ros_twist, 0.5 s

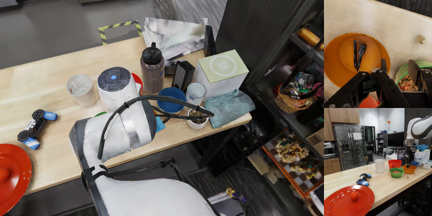R 388 66 84, 7 3 -100, -23 97 1, 38. Camera 96 49 773, 43 -16 -89, -33 -94 1

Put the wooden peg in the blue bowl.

twist: {linear: {x: -0.040, y: 0.072, z: -0.057}, angular: {x: -0.03, y: 0.07, z: 0.05}}
gripper: {position: 0.039}
